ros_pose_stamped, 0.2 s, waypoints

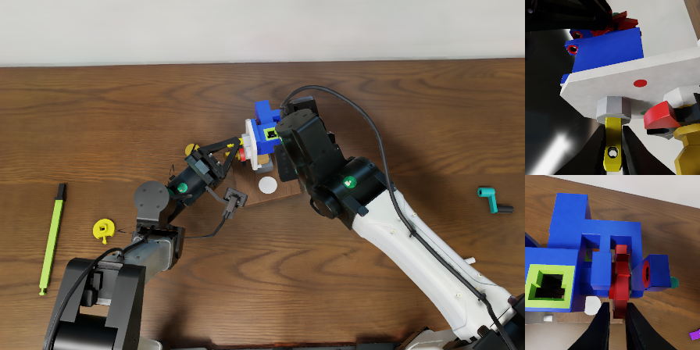R 387 -30 259, 69 13 -71, 22 -98 3, 12. L 392 84 248, 66 -74 14, 25 4 -97, 11. Camera 50 42 932, 38 -1 -93, -3 -100 0
right_pose: {position: {x: 0.3873, y: -0.0298, z: 0.2587}, orientation: {x: -0.918, y: -0.105, z: -0.381, w: 0.030}}
right_gripper: {position: 0.0118}
left_pose: {position: {x: 0.3915, y: 0.0843, z: 0.2480}, orientation: {x: -0.163, y: 0.636, z: -0.672, w: 0.343}}
left_gripper: {position: 0.0110}

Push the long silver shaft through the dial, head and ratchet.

right_pose: {position: {x: 0.3887, y: -0.0282, z: 0.2611}, orientation: {x: -0.916, y: -0.106, z: -0.386, w: 0.035}}
right_gripper: {position: 0.0269}
left_pose: {position: {x: 0.3876, y: 0.0856, z: 0.2470}, orientation: {x: -0.179, y: 0.630, z: -0.673, w: 0.343}}
left_gripper: {position: 0.0000}
